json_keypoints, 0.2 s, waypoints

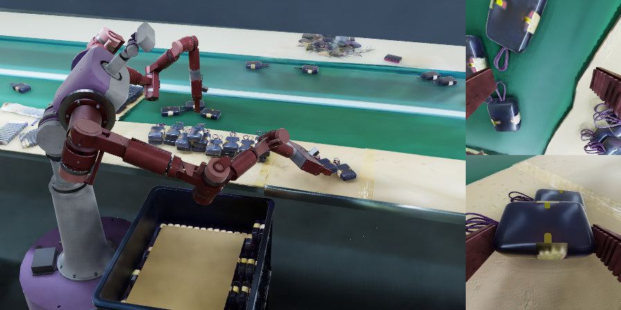R 817 -106 48, 80 19 -57, 27 -96 5, 87. L 381 402 73, 1 0 -100, -1 -100 0, 92. Camera 266 -1612 1173, 11 82 -56, 99 -14 0
{"right": {"points": [721.5, -129.3, 116.8, 803.0, -55.0, 45.5, 831.4, -157.7, 50.7]}, "left": {"points": [379.8, 402.9, 193.4, 380.3, 346.4, 73.7, 381.0, 458.4, 73.1]}}

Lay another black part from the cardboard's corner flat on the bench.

{"right": {"points": [725.2, -131.3, 106.4, 812.5, -76.0, 37.2, 828.8, -139.7, 38.0]}}
